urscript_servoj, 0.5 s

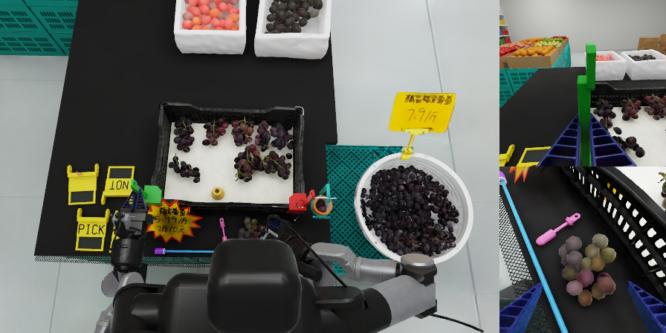R joints -28 -64 81 -123 11 24 -40, 228 -68 72, 37 65 -67, 87 -49 1, 102. L joints 39 32 -2 -130 -111 12 -48, 343 323 275, 100 -3 -4, -3 -100 0, 12. Camera 79 -8 1394, 29 -1 -96, 1 -100 2
servoj([-0.4909, -1.1157, 1.4075, -2.1422, 0.1858, 0.4249, -0.7029]) # right
rq_move(3) # right
servoj([0.6875, 0.5592, -0.0295, -2.2631, -1.9295, 0.2097, -0.8380]) # left
rq_move(226) # left

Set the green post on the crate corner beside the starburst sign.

rq_move(1) # right
servoj([0.6449, 0.6184, -0.1129, -2.1870, -1.9429, 0.3098, -0.8558]) # left
rq_move(255) # left
